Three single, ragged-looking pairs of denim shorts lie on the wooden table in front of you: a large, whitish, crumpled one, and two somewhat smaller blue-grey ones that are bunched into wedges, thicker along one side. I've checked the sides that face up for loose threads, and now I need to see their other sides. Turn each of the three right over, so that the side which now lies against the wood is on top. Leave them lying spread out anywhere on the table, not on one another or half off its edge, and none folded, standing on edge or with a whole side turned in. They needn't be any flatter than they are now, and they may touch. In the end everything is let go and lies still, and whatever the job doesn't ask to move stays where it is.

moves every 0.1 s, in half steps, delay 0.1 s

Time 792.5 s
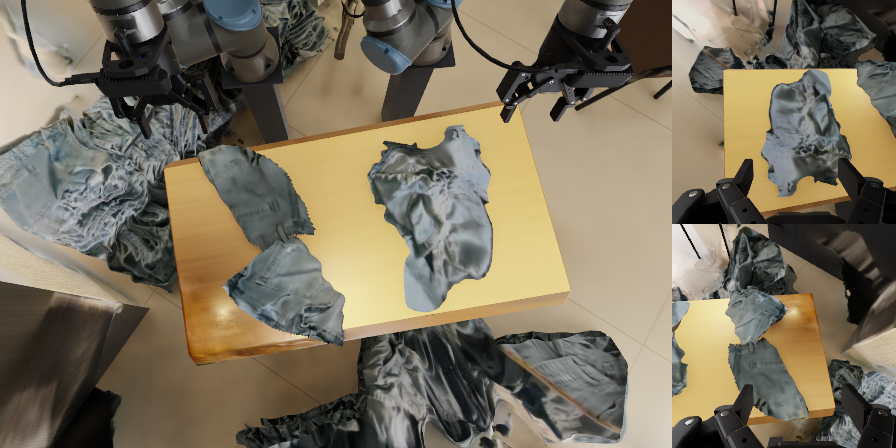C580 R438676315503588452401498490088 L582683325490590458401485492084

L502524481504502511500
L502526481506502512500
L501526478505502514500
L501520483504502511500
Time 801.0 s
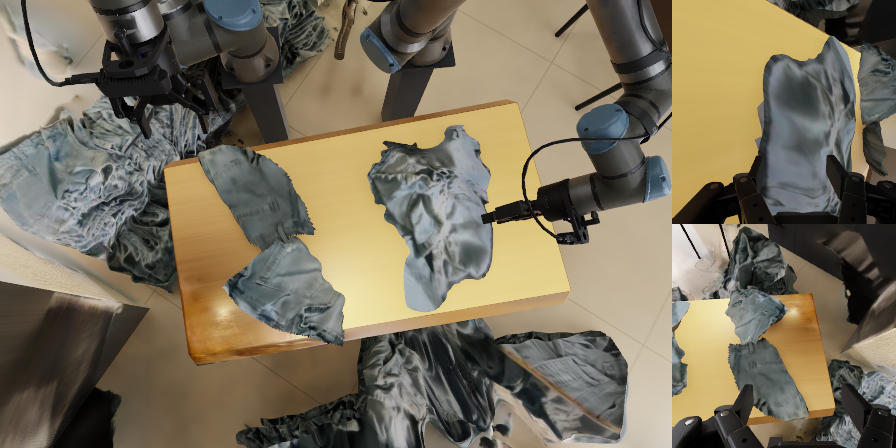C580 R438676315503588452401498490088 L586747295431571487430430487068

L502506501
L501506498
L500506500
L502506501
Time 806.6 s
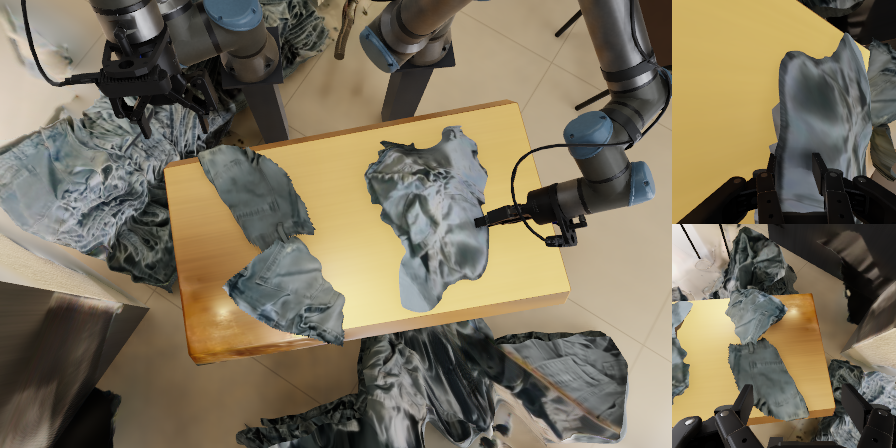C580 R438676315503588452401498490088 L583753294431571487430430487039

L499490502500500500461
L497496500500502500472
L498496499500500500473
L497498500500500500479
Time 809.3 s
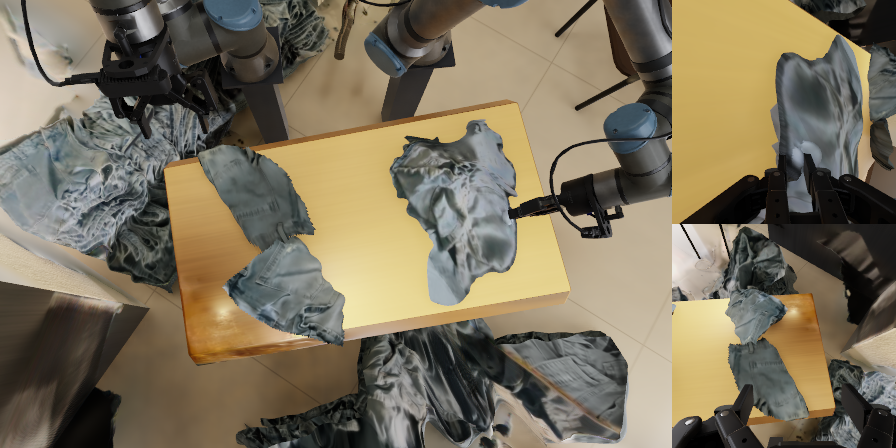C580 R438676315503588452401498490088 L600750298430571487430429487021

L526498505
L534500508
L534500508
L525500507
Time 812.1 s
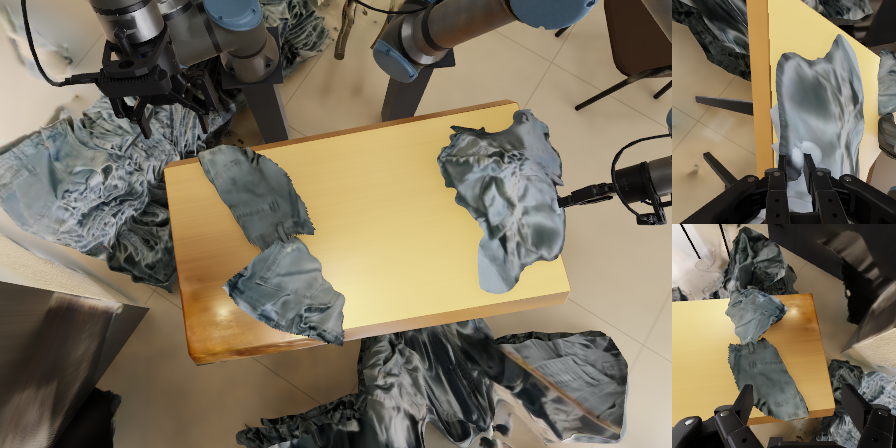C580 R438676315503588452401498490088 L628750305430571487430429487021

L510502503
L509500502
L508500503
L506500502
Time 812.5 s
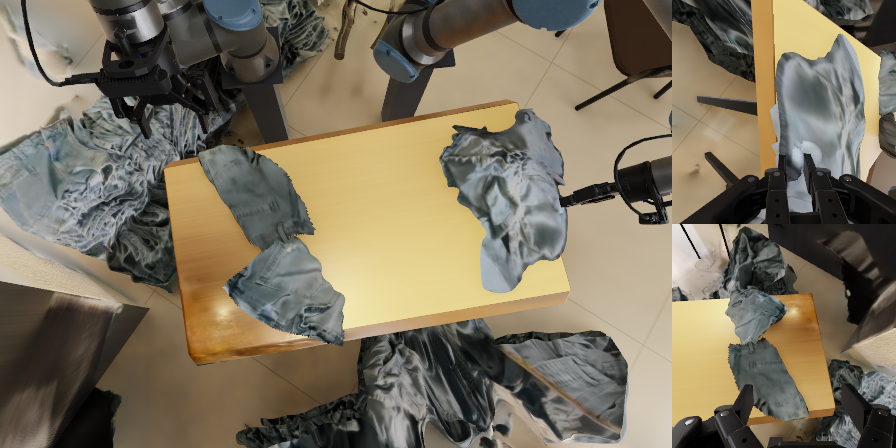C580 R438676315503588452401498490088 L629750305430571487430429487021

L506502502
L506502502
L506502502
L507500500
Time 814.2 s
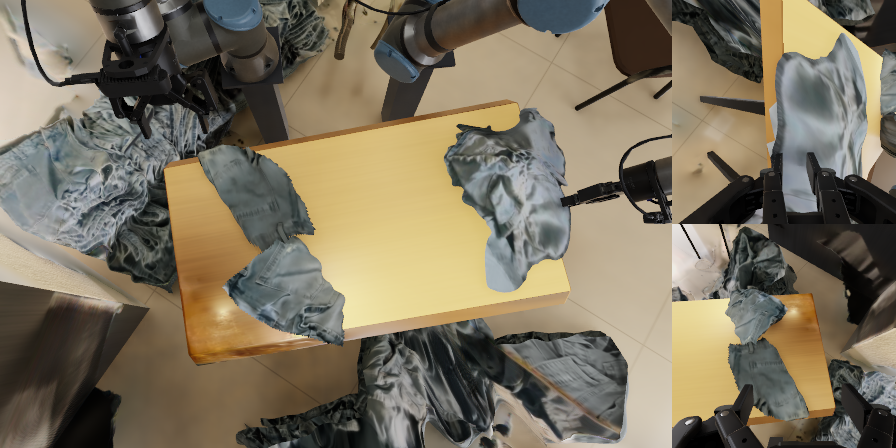C580 R438676315503588452401498490088 L632751306430570487431429487034

L501504506494502531525
L501504508494502534513
L500506513493502535515
L501506511495502536507
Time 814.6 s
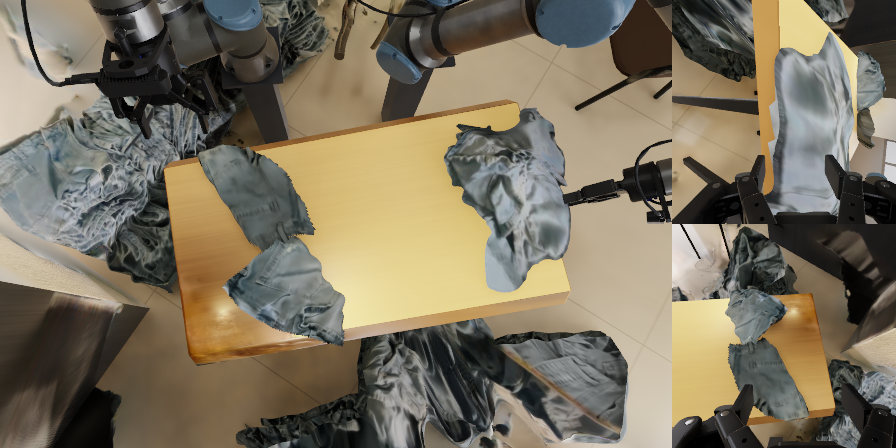C580 R438676315503588452401498490088 L632752307417554486447416491065

L500506513495502536515
L500506510495502536508
L500504507494502524508
L496504505495502519507
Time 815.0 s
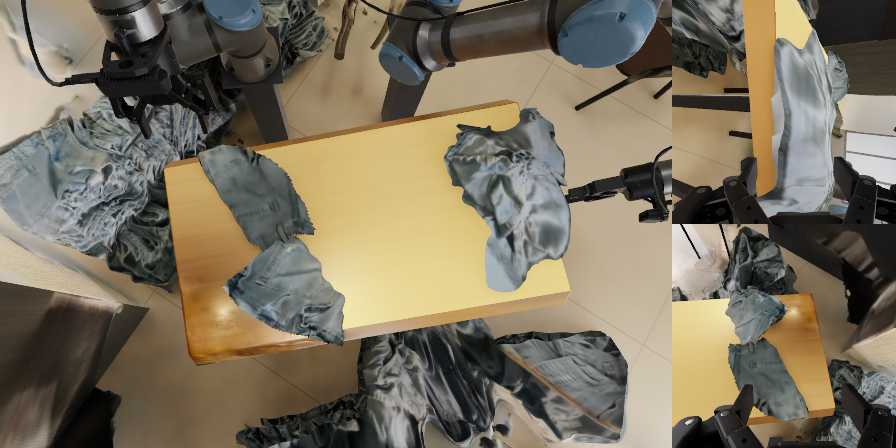C580 R438676315503588452401498490088 L632753309408537486464407494080

L494502505497500518507
L491504505497500523507
L495502504498500516500
L494502501498500509500
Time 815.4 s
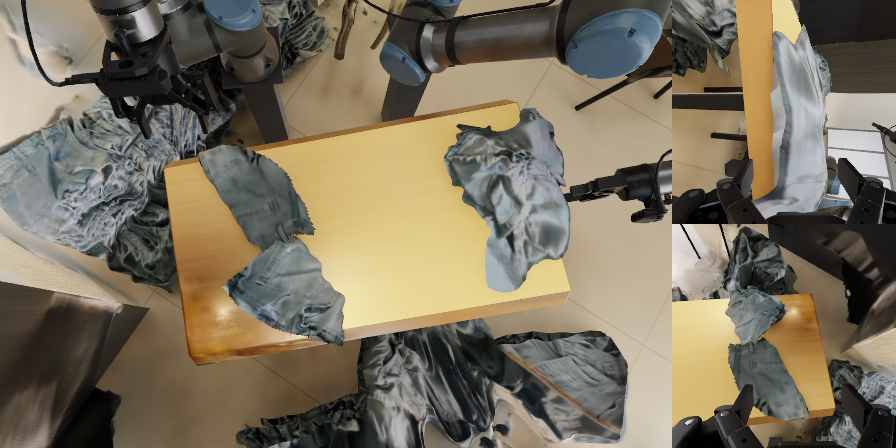C580 R438676315503588452401498490088 L631754311404524486477403497087

L494500498
L491500498499500504500
L491500498
L491500498
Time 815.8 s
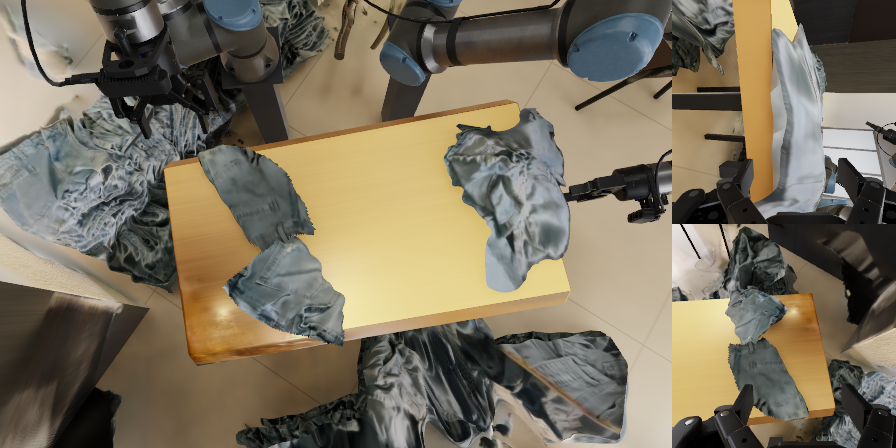C580 R438676315503588452401498490088 L630754311403521486479402497087

L491500498500500503500
L491500498
L491498498
L491500498500500503500
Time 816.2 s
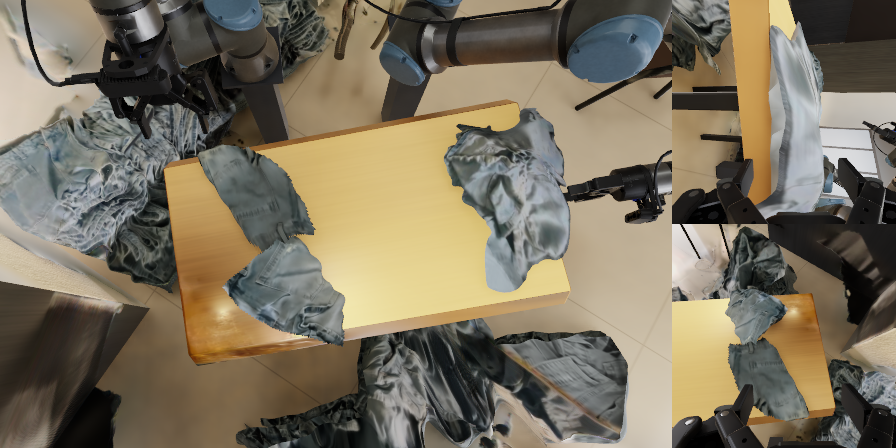C580 R438676315503588452401498490088 L629754311403521486480402497087

L491500498
L491500498499500504500
L491502498
L491500498
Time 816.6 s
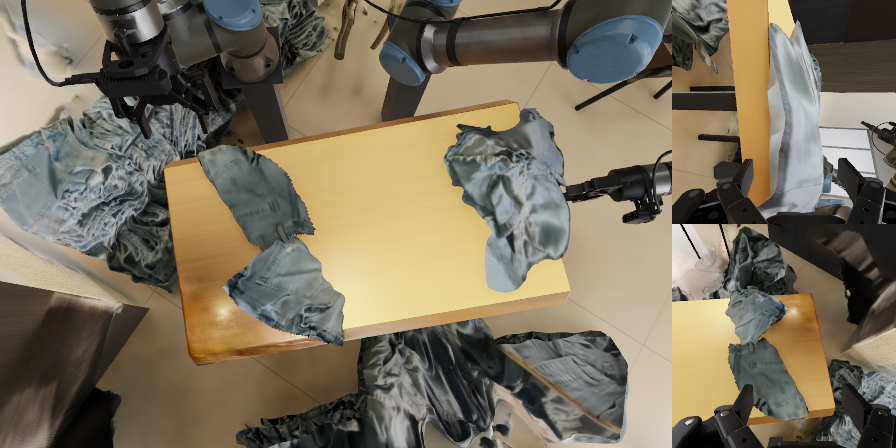C580 R438676315503588452401498490088 L628754311403519486481402497087

L491500498500500503500
L494500498
L496500499
L497500498
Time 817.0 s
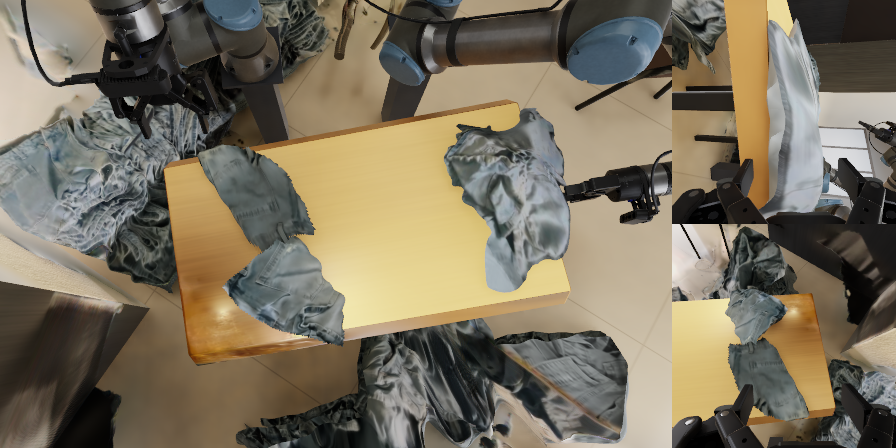C580 R438676315503588452401498490088 L628754311403518486483402497087

hold
hold
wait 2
L497498500500500500478
L496496499500500500478
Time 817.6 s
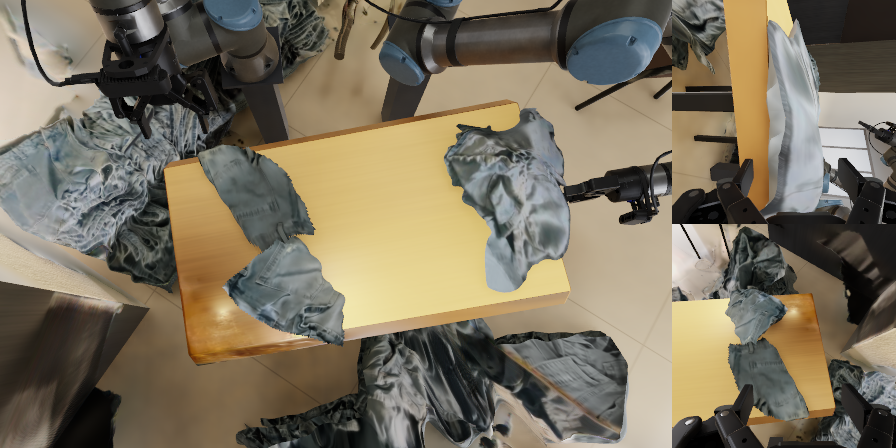C580 R438676315503588452401498490088 L627754310403517486483402497087

L494492501500500500460
L496490499498500499473
L497492500500500500460
L498496499500500500460
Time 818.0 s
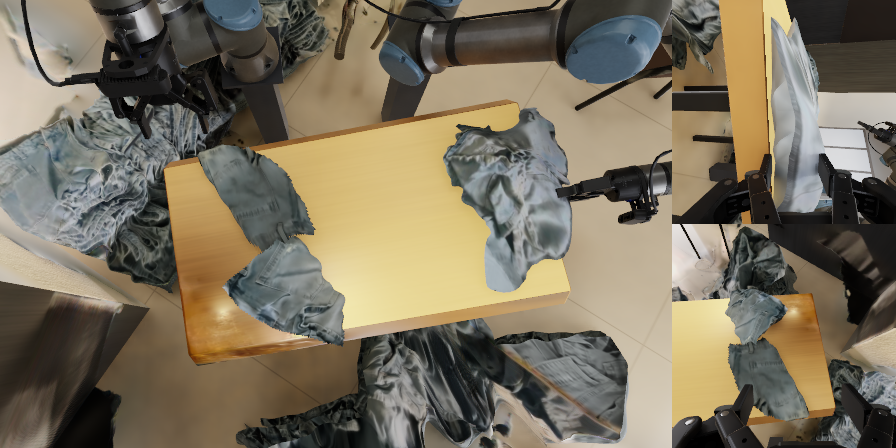C580 R438676315503588452401498490088 L626753310402517486483402497047

L500498500500500500460
L501498498500500500468
L501498498500500500468
L501498498500500500468
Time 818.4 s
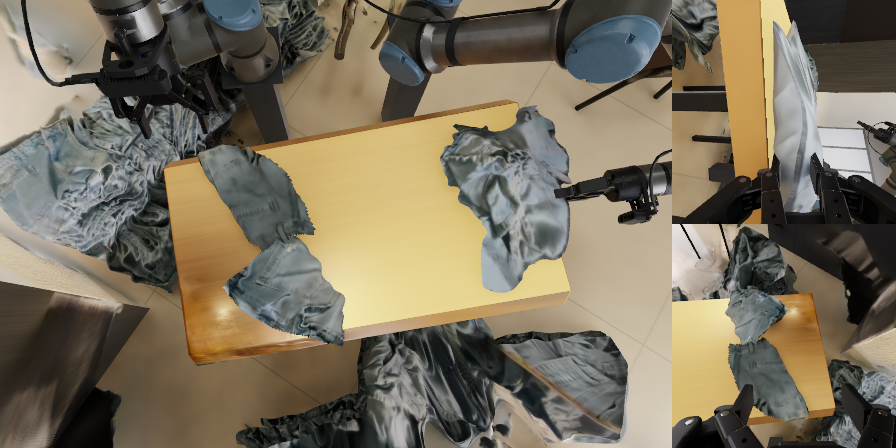C580 R438676315503588452401498490088 L626753310402517486483401497032

hold
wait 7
L497470500502500491490
L496440499502500484490
L494414498503500477490
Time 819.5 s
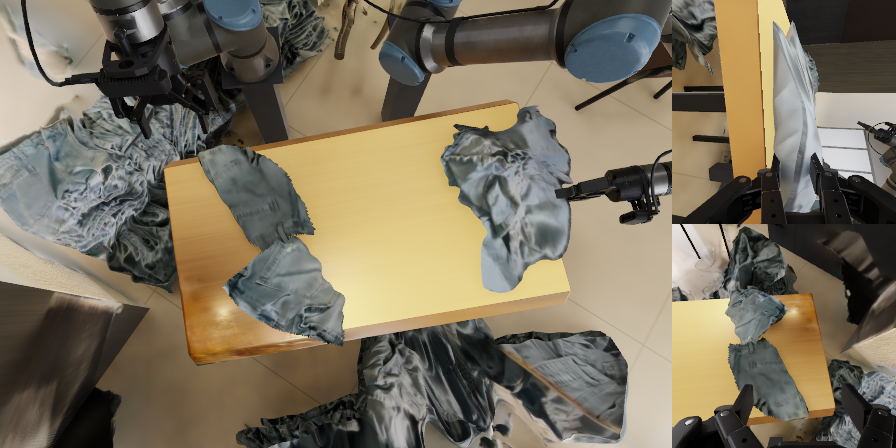C580 R438676315503588452401498490088 L626750310403519486481402497032

L494412498503500477490
L493412500504500475490
L493414500504500475490
L494414498502500474490
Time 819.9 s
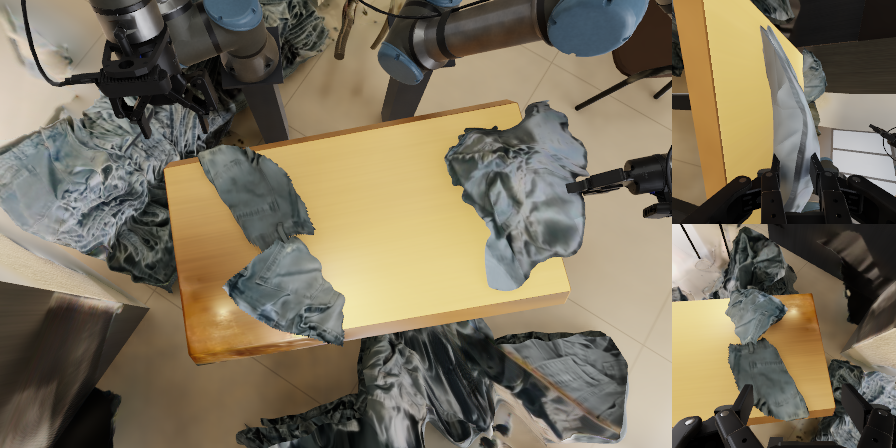C580 R438676315503588452401498490088 L625733309407536487465407494032

L494414498502500474490
L496414499504500472490
L496414499504502472490
L497420500504502472490
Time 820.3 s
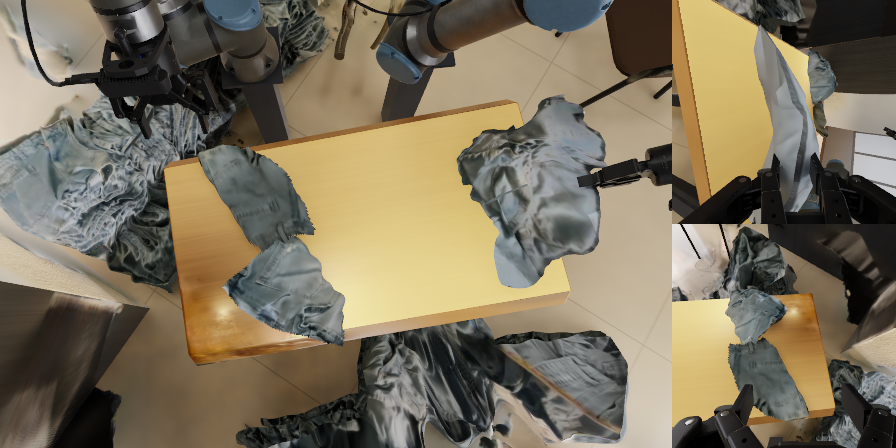C580 R438676315503588452401498490088 L624718309414550488450413493032

L498426499504500475490
L497438500503500477490
L498444499504500478490
L497448500501500478490
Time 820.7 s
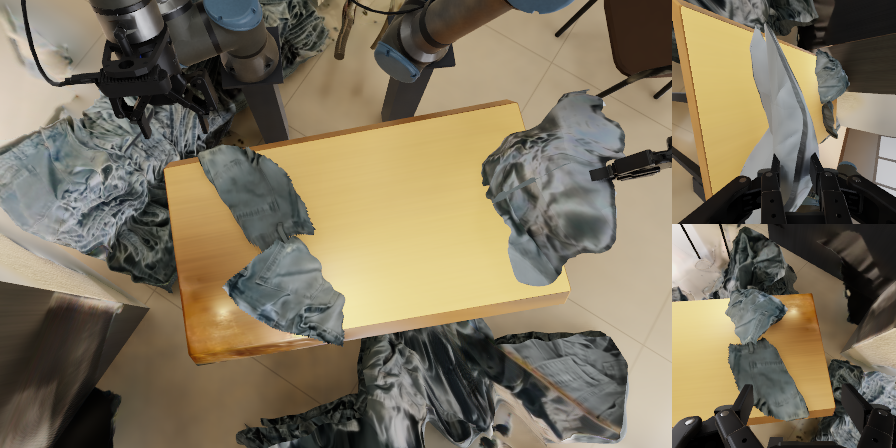C580 R438676315503588452401498490088 L624707309421561489440421491032

L498448499503500480490
L497466500501500486490
L500484500500500493490
hold
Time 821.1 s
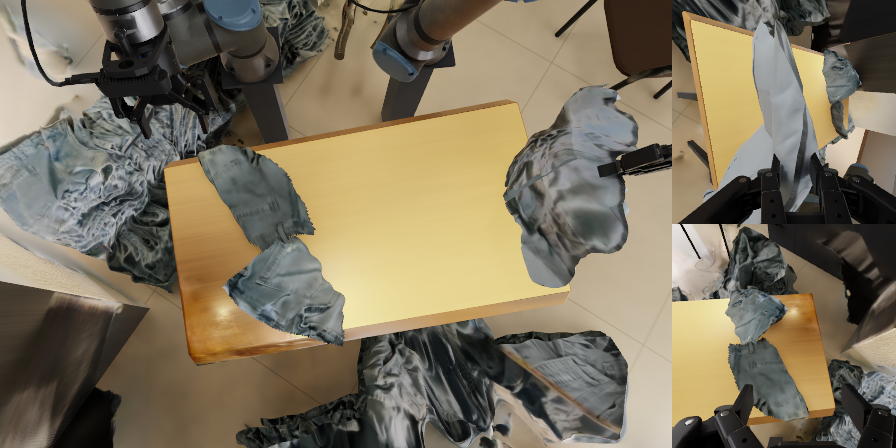C580 R438676315503588452401498490088 L623700308428569490432428490032

hold
hold
hold
hold
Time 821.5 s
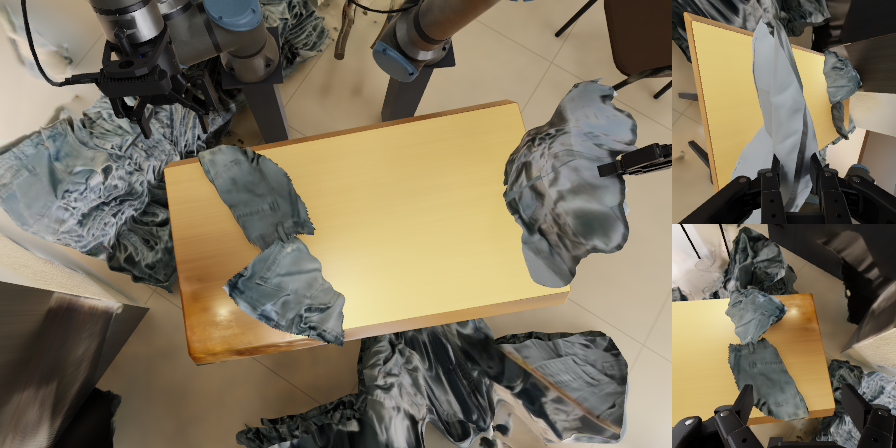C580 R438676315503588452401498490088 L623700308429569490431428490032

hold
hold
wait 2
L509502502
L519504505
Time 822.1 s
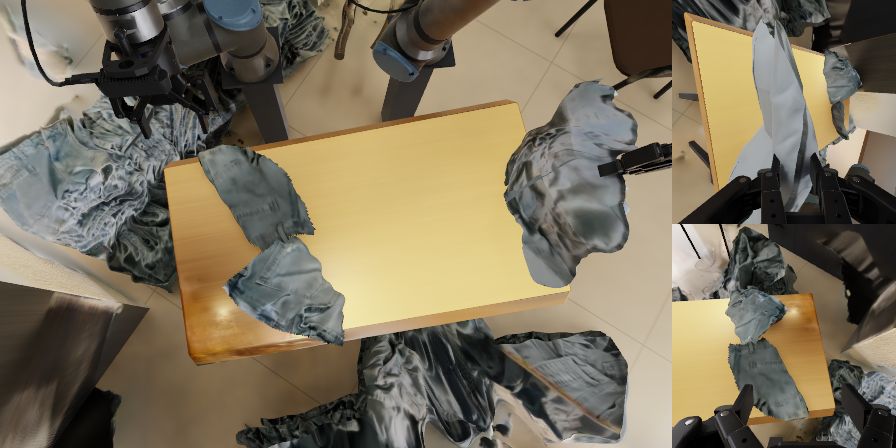C580 R438676315503588452401498490088 L623700309429569489431428490032

L525512504501500498490
L523520503502500497490
L510526500502500494490
L500530500
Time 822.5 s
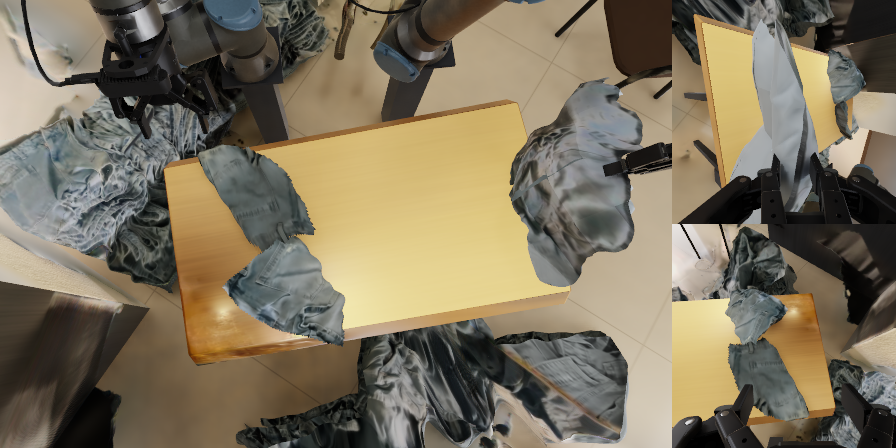C580 R438676315503588452401498490088 L627702309430570490430429490032

L481520498502500491490
L472506496501502488490
L465496496504502485490
L468498496503500487490
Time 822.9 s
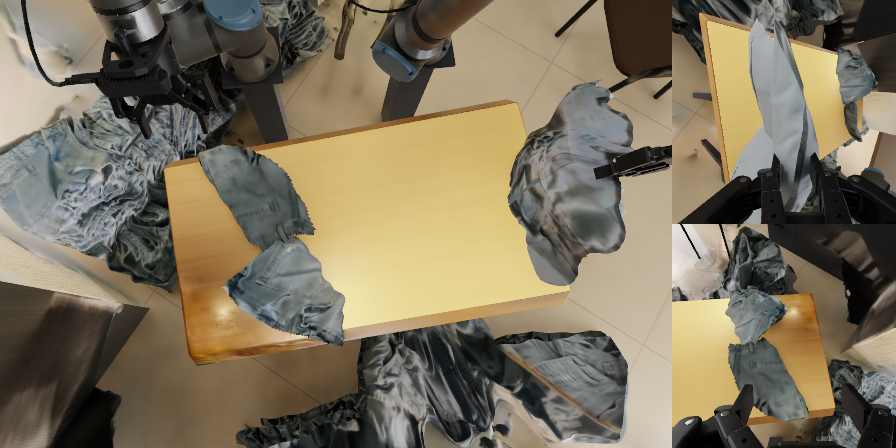C580 R438676315503588452401498490088 L623704309435575491426434490032

L469498494503500487490
L469498494503500487490
L468498493504500485490
L466500494504500485490
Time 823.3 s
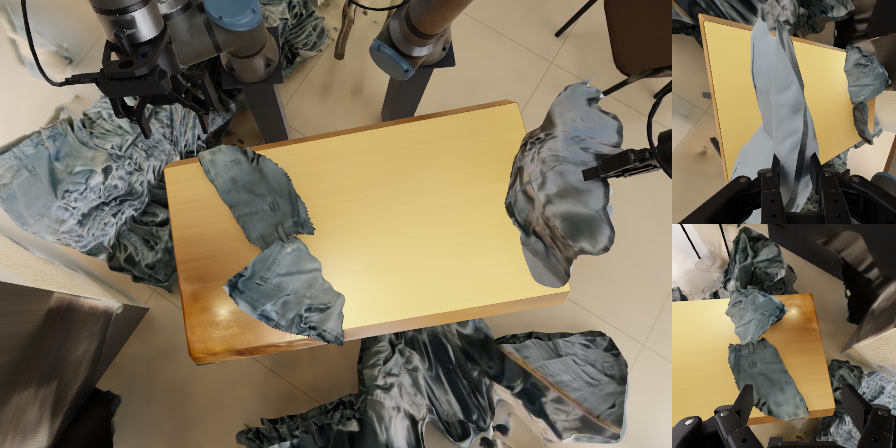C580 R438676315503588452401498490088 L619704308440580492421440489032

L466500494502500484490
L466500494501500486490
L477500497500500490490
L477500497502500491490
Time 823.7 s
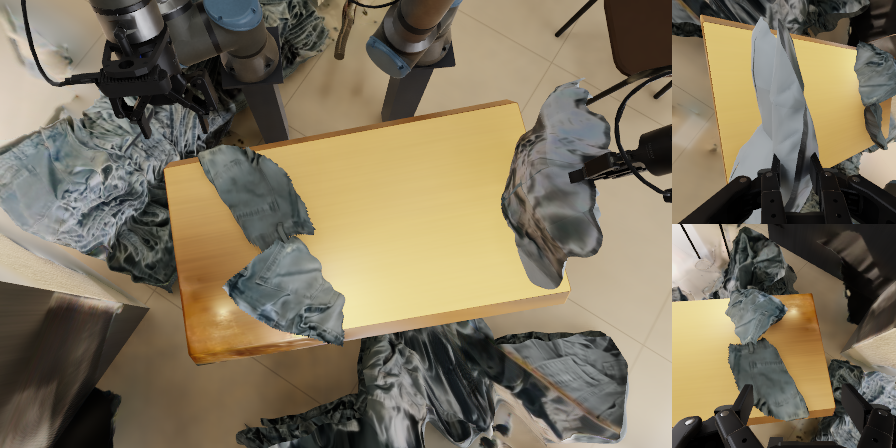C580 R438676315503588452401498490088 L613704307448585492416447488032

L475502496504500488490
L466502494504500485490
L468504496502500484490
L468502496502500484490
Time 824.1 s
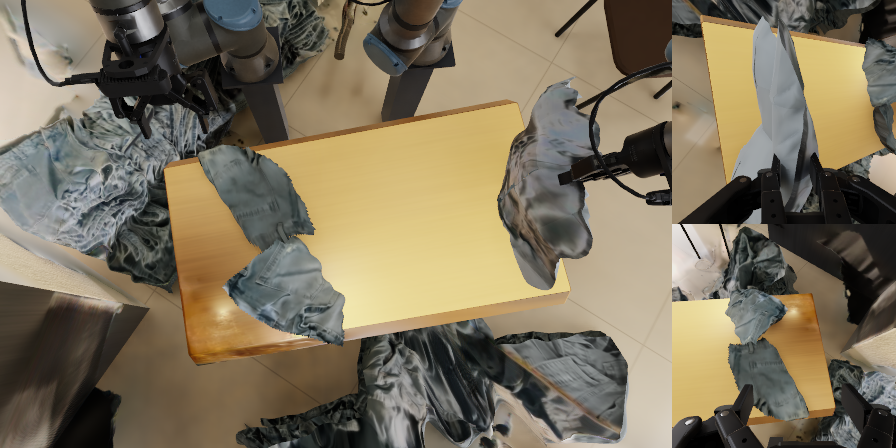C580 R438676315503588452401498490088 L608704306455589494412455487032

L475502496501500488490
L476502494503500487490
L475506496503500487490
L466506494503500482490
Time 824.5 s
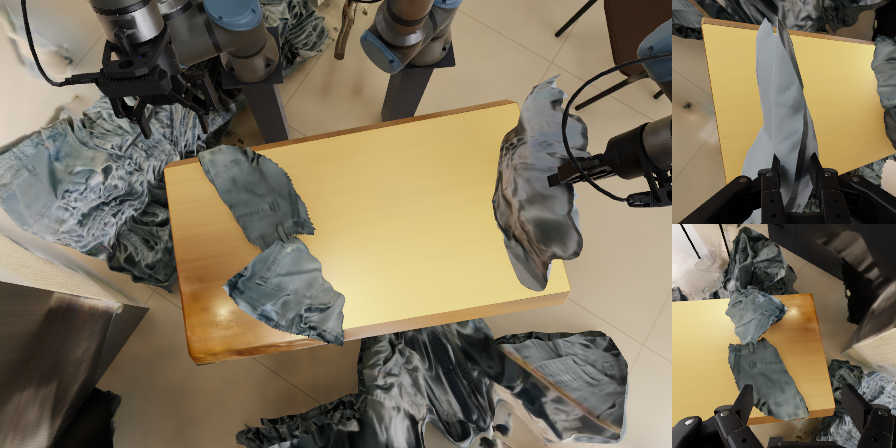C580 R438676315503588452401498490088 L603705305464593495408463487032

L468506496502500484490
L469504494502500484490
L471506495502500484490
L469508494503500482490
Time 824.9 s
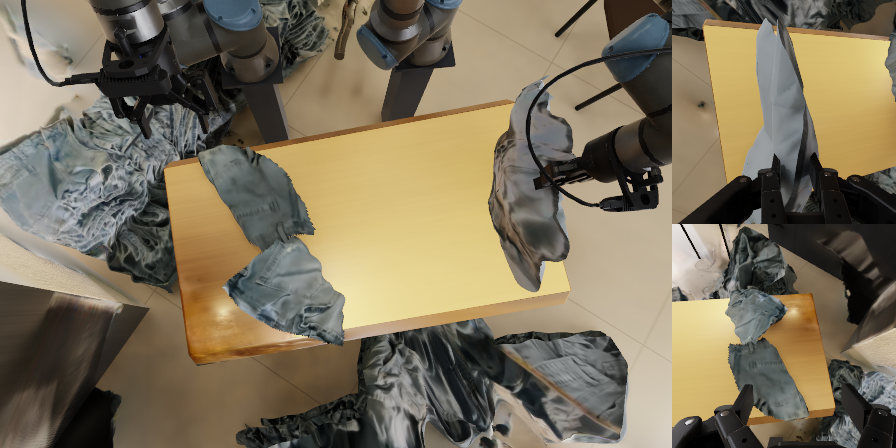C580 R438676315503588452401498490088 L598706304473596496405473486032

L469510494503500482490
L469510494503500482490
L471508495502500484490
L471510495502500484490
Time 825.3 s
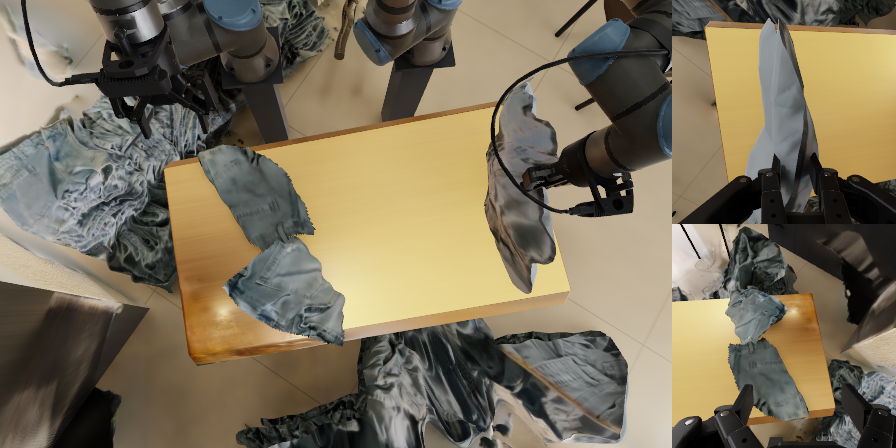C580 R438676315503588452401498490088 L593707304482598498403482486032

L471510495502500484490
L471512495503500482490
L471512495503500482490
L474512495502500484490
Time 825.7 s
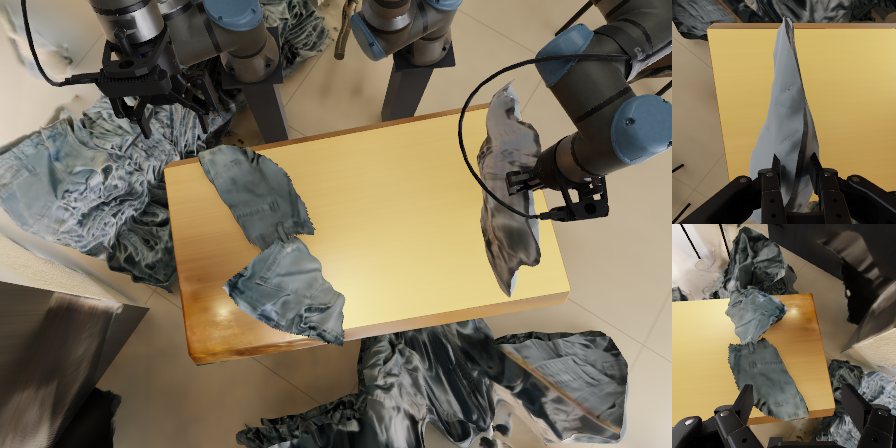C580 R438676315503588452401498490088 L587709303494600500401494486031

L475512496502500484490
L477512497502500484490
L475514496502500484490
L478514496503500487490
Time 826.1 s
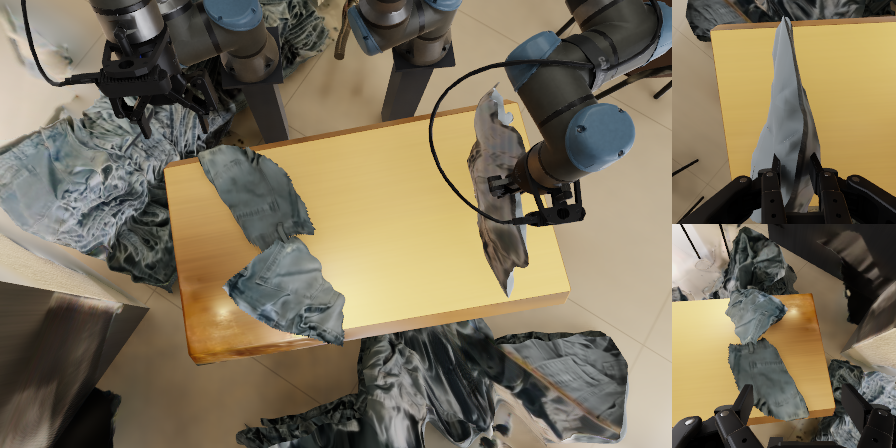C580 R438676315503588452401498490088 L584711302502600501401503486031

L481512495501500488490
L482510497503500490490
L487510497502500491490
L487508497502500491490
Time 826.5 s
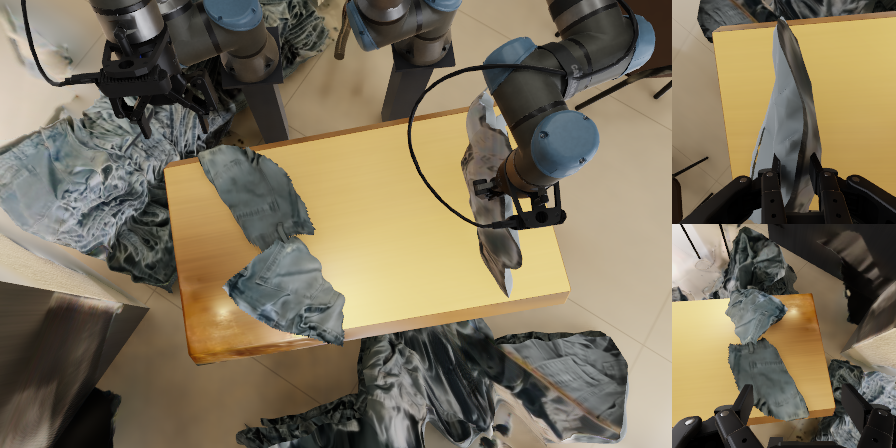C580 R438676315503588452401498490088 L580713302510600502402510486031

L490508497500500493490
L487508497500500493490
L490508497502500494490
L491508498502500494490
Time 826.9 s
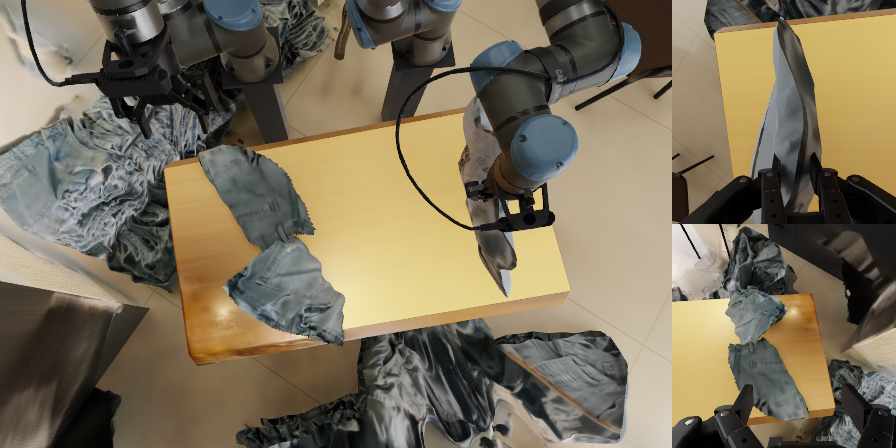C580 R438676315503588452401498490088 L578714301514599502402514486031

L491508498
L491506498501500496490
L491506498501500496490
L494506498502500494490
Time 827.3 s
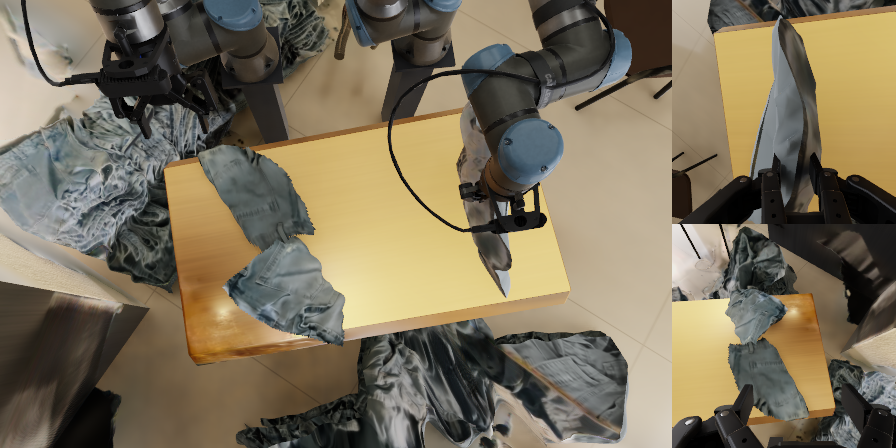C580 R438676315503588452401498490088 L577715301517599503402517486031

L496506499
L494506498501500496490
L494504498
L494504498
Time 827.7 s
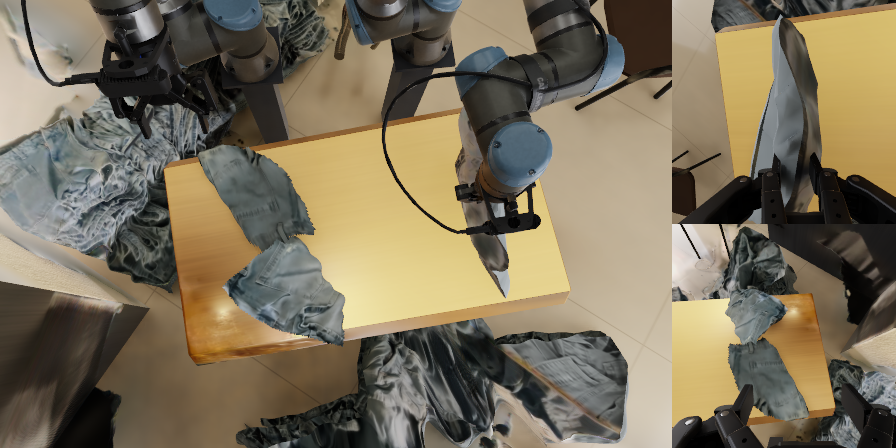C580 R438676315503588452401498490088 L576716301520598503403520486031

L496504499500500497490
L496506499
L496506499501500496490
L497504498
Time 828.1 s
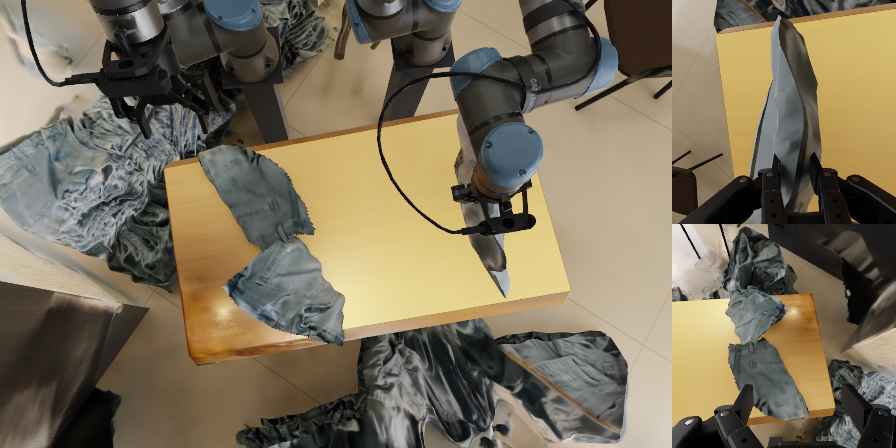C580 R438676315503588452401498490088 L575716301521598503403521486031

L494504498502500497490
L494504498502500497490
L494502498
hold
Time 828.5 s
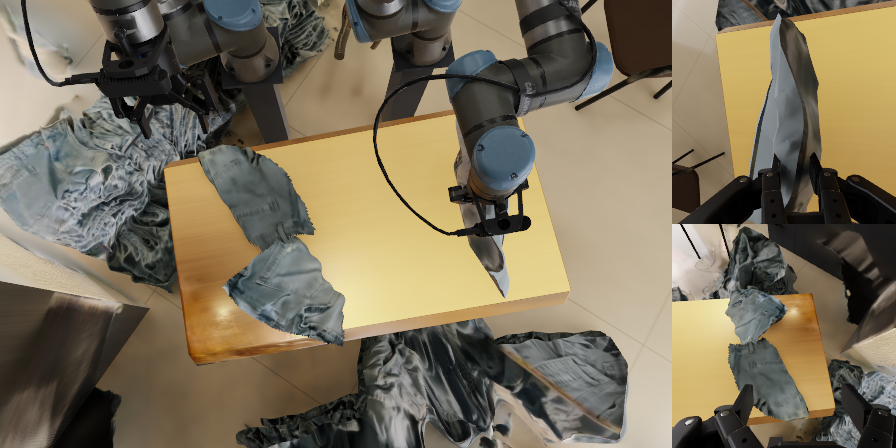C580 R438676315503588452401498490088 L574717301523597504404523486031

hold
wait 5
R489496504 L490504497500500493490
R480492507 L480508497501500486490
R470488510 L469512494502500481490
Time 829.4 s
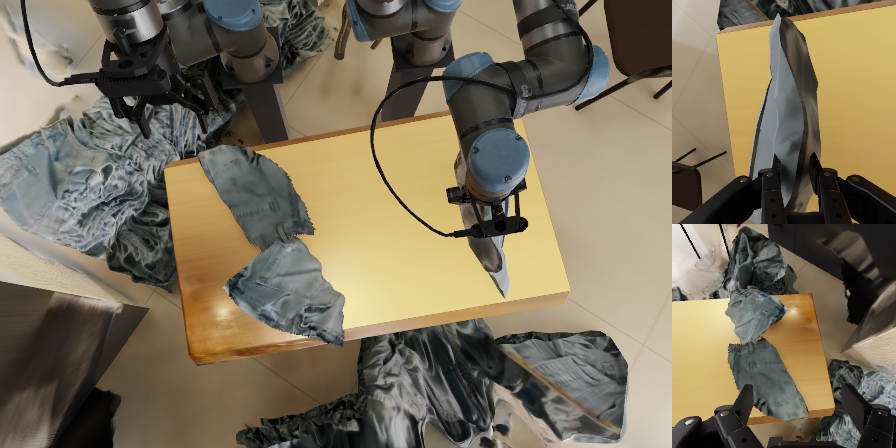C580 R437675315503588452401498490088 L573717300525597505404526486031

R470488510 L470512497502500481490
R475490509 L475510496503500487490
R477490507 L478508496501500486490
R475488509 L475510496504500485490
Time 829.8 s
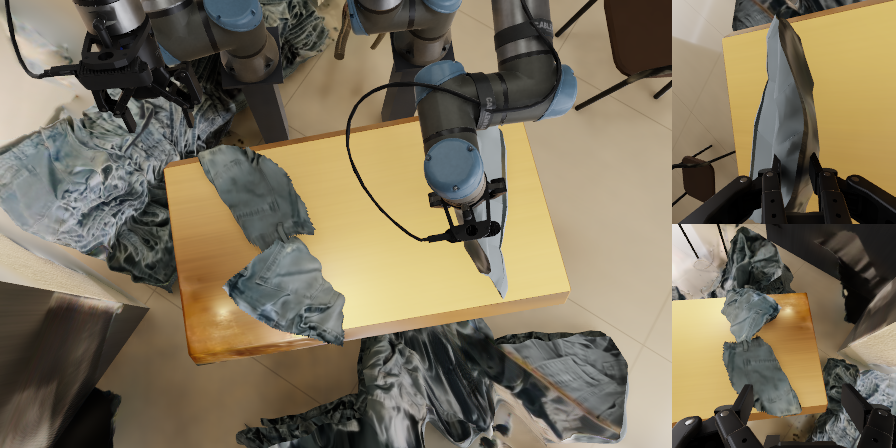C580 R432674317503588452401498490088 L568719299535593506408536487031

R470488510 L471512495502500481490
R470488510 L471512495503500482490
R477490507 L477510497501500486490
R477490507 L477510497503500487490
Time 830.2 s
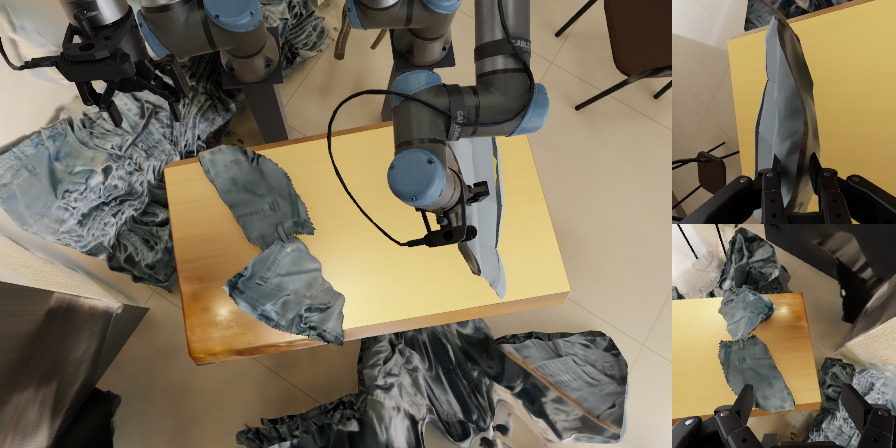C580 R427671318503588452401498490088 L563721299545589507412546487031

R475492509 L475510496502500484490
R470490510 L471514495503500482490
R470488510 L472512494502500481490
R477490507 L480510497503500487490
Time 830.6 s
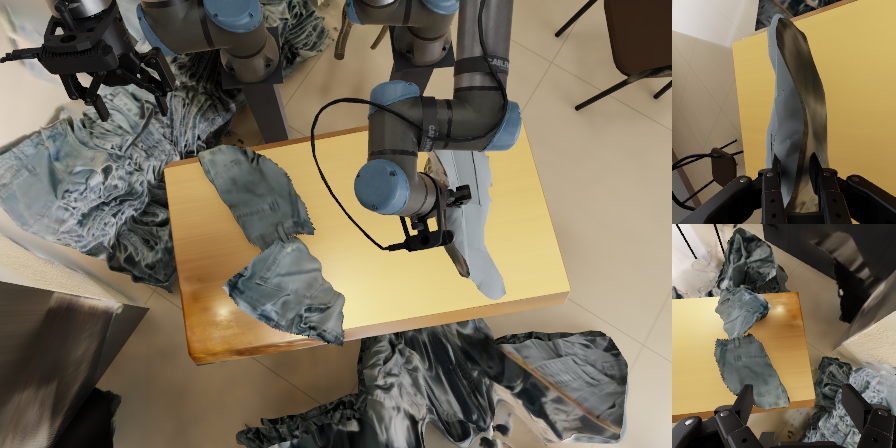C580 R423670320503588452401498490088 L558723298554584508417554488031

R477490507 L480510497501500486490
R477492507 L480512497502500484490
R471488508 L475516496502500481490
R470488510 L476516494503500482490
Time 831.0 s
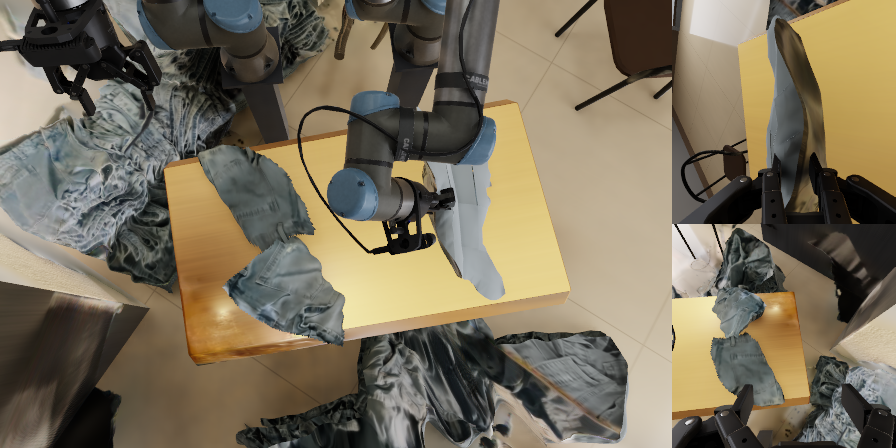C580 R418668321503588452401498490088 L555725297562578509423562489031

R475490506 L480512497503500487490
R477492507 L481514495503500487490
R475492506 L481516498502500484490
R470488510 L478520496502500481490
